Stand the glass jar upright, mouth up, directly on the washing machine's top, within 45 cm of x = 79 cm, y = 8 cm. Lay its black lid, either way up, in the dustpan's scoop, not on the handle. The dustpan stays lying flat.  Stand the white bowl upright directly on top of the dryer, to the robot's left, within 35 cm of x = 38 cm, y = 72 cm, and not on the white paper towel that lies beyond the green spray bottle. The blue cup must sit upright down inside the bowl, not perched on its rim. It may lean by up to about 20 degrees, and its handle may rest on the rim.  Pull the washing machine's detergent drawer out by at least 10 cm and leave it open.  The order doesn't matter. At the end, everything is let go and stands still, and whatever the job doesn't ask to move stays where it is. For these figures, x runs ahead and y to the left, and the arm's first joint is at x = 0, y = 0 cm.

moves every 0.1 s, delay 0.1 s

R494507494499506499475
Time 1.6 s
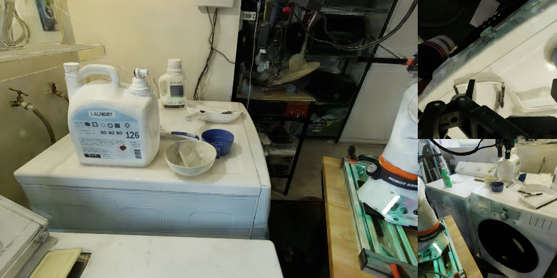C529 R550523429500600503438502421088e655455367

R487514489499511499475
R473530476497523498479
R460542466496533498489
R451552459495540498500
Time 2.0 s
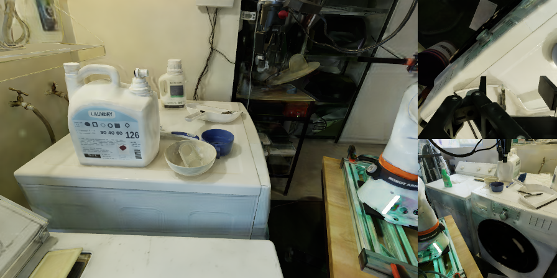C529 R548526426502600502432503427064e653455368

R446557457494544498500
R445559456493546498500
R444558457493547499500
R443557456493545500500
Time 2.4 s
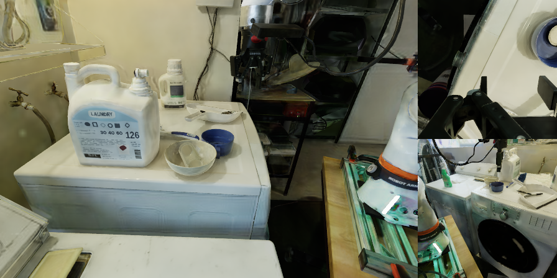C529 R532544411503600495406501465062e640455372

R442556455493543501500
R446554457494536501500
R451553460495530501500
R463545471496520500500
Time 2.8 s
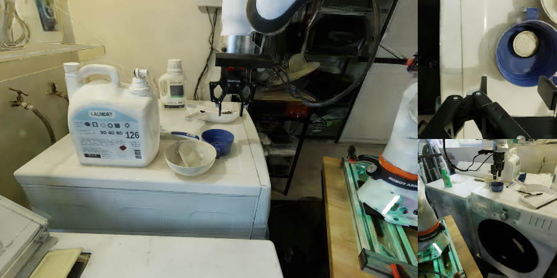C529 R519559400500599490400500501062e629456376

R473538480497514500500
R482522489498508500500
R488509495498505501500
R491499498499503501500
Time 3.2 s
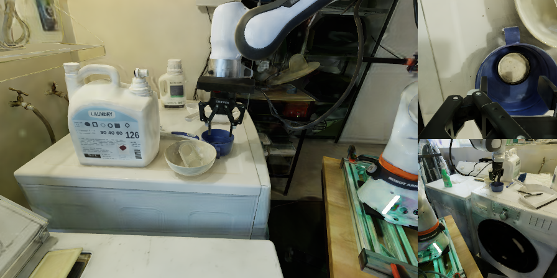C529 R511574393499599487401501517062e619459379

R493495498499503501500
R494495498
R495496498
R496497498
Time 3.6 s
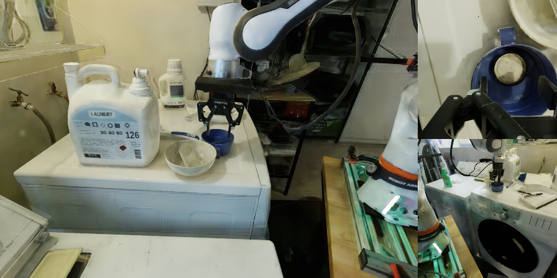C529 R510574393498599487402500518062e619460380

R498498498
R499500498
hold
hold
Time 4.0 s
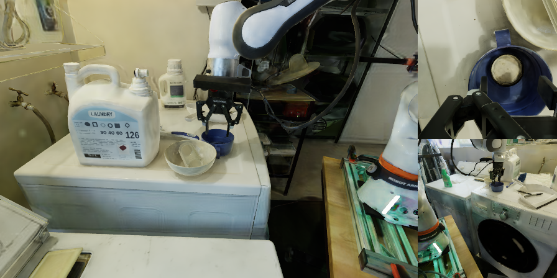C529 R509573392497599486402500520062e619460380

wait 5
R500508501
R500517502
R500524501
R499529501
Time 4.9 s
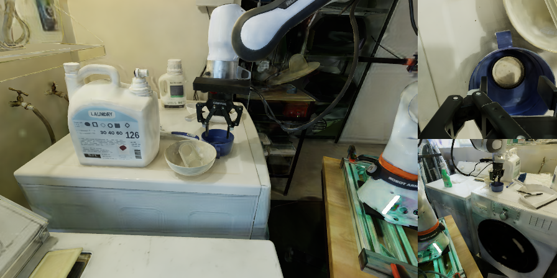C529 R509575392498599486402501520062e617460380

R499526501
R500522501
R501515502
R501511502502499502500
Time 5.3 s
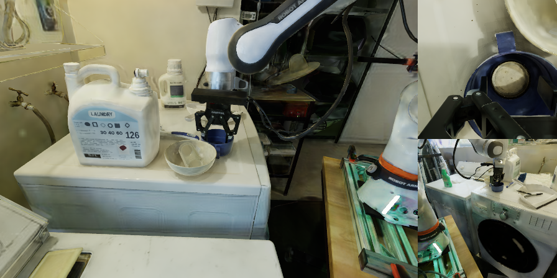C529 R508582391499599484402502520062e614462382

R502507502502499502500
R503506502502499502500
R504504503502499502500
R503503503502499502500
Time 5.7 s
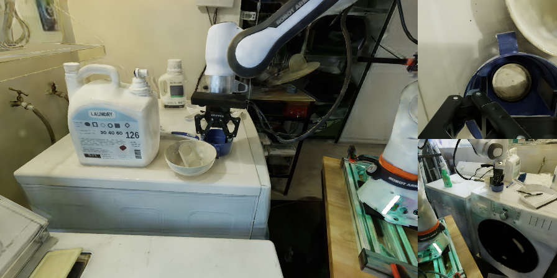C529 R508584391499599484402502520062e613462382

R503503503502499502500
R503502503502499502500
R503502503502499502500
R504502503
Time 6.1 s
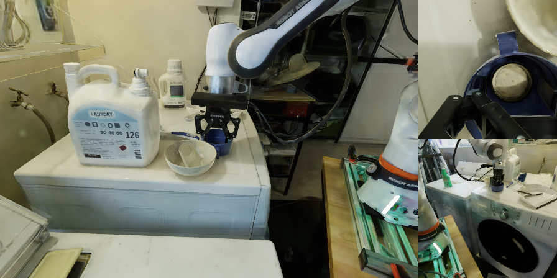C529 R508584391498599485402501520062e613462382

R504501502
R505500502
R505500502
R504500502
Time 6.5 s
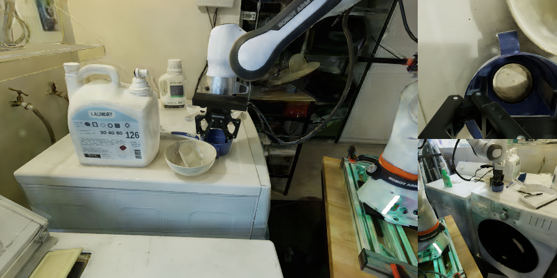C529 R508585392497599485402500520062e613462382

R503500501
hold
hold
hold
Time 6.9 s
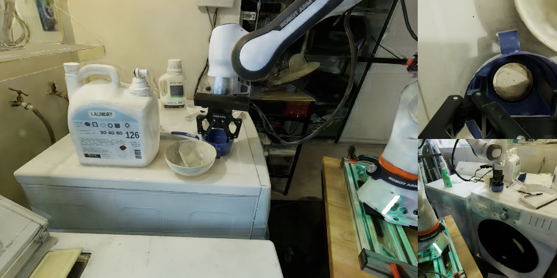C529 R509585392497599486402500520062e614462382

hold
hold
R499500500500500500460
R499500500500500500460
R499500500500500500460
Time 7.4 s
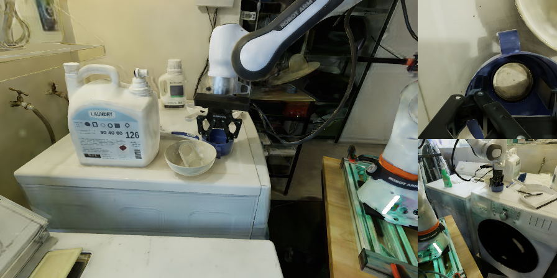C529 R509585392497599486402500519054e614462382

R498500500500500500460
R498500500500500500460
R498500500500500500460
R500486502
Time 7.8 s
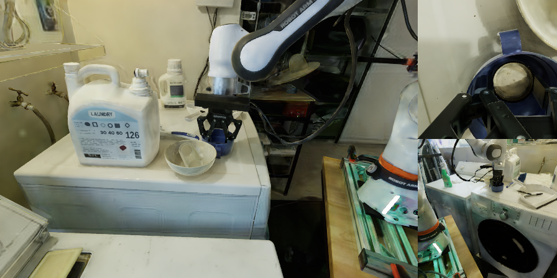C529 R510585392497599486402500519049e614461381

R502473505
R505448515
R509427523
R511421541499499499490
R512423554499498499490
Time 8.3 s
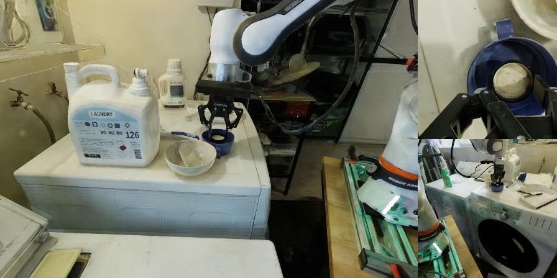C529 R510573397497599488402499519049e619460380

R512442569498498499490
R511460578497497499490
R509479584497497498490
R507491587497497498490
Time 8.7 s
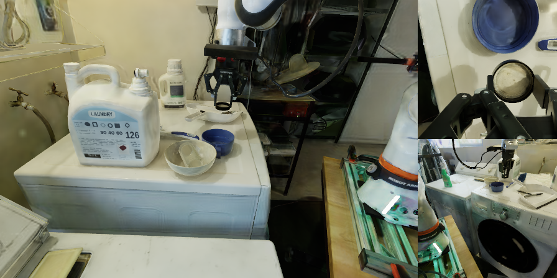C529 R514555417496599489402498517049e624458381

R504504587497496498490
R502513588497496498490
R501527585497496497490
R500537582497496497490
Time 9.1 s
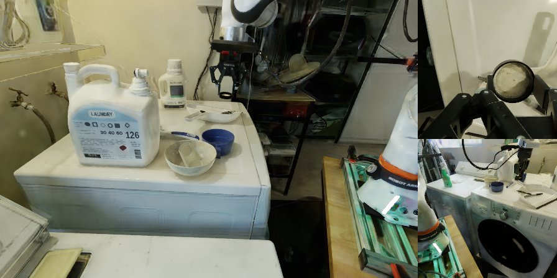C529 R518554440495599488401497515049e621460387

R498549568497496497490
R496557556498497498490
R493553538498498499490
R491545524
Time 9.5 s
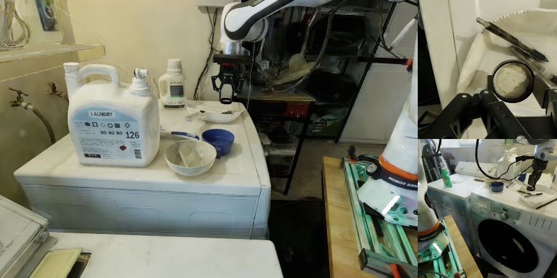C529 R521567462498599487401500512049e612466398

R491532513
R491521508
R493513506
R493510505
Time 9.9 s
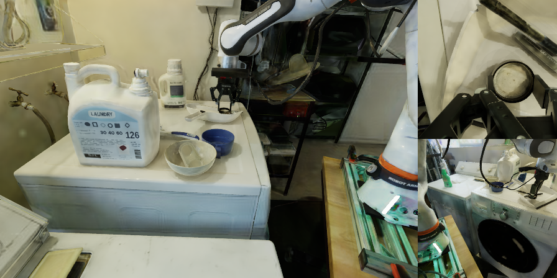C529 R520580467499599486401501511049e607471404

R494509504
R494509504
R495508503
R495507503
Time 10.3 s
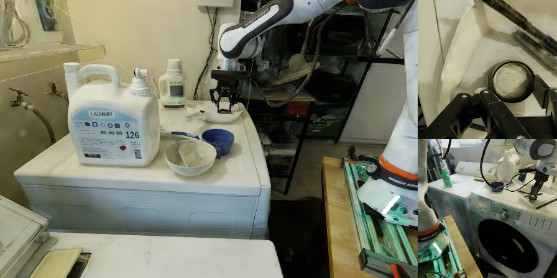C529 R520582467499599486401501511049e606472404

R495505502
R495503502
R495502502
R495502502
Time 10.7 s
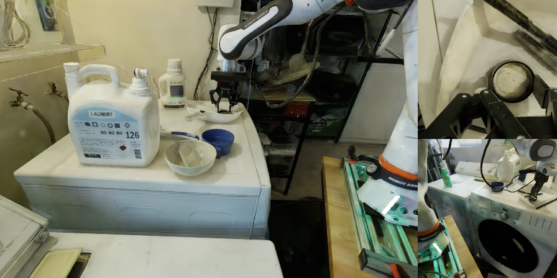C529 R520583467499599486401501511049e606472405

R495502502
R495502502
R496502502
R497501502
R498500501
hold
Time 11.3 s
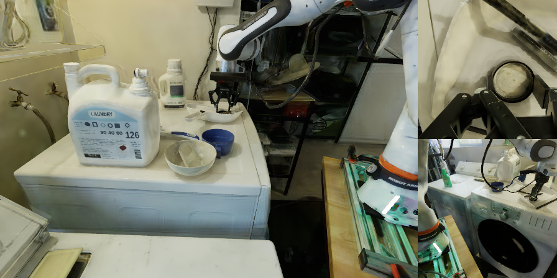C529 R519584468499599486401501511049e605473405

hold
R500499498
R500499498
R501499498
R501499498
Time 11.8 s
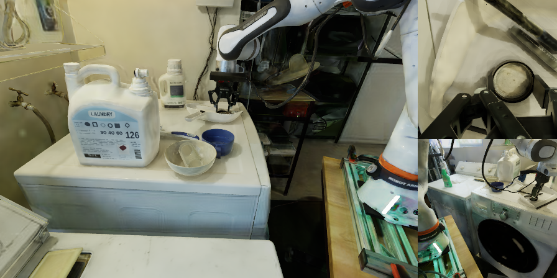C529 R518584468498599486401500511049e605473406

R501499498
R501499499
R502499499
R502499499500499500523
R502499499500499500523
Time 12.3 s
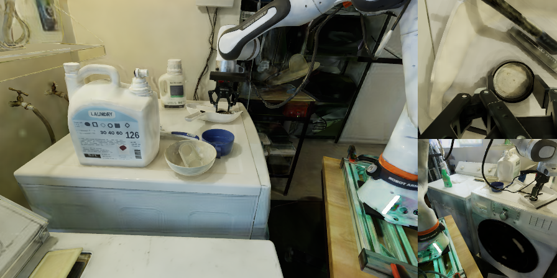C529 R518584468498599486401500511049e605473406

R501487496501499500523
R500474492502499500515
R497456475507497499506
R494442457511495498500
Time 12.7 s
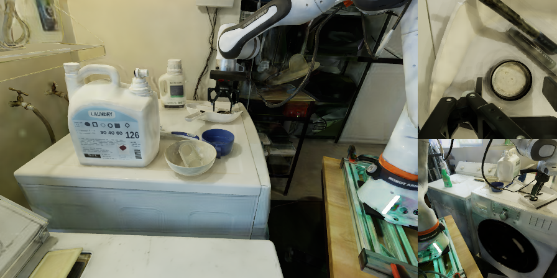C529 R517581467497599486400499510072e606472404

R493440437515493497500
R494444423518492497500
R497457415519492498500
R499467414520493498500
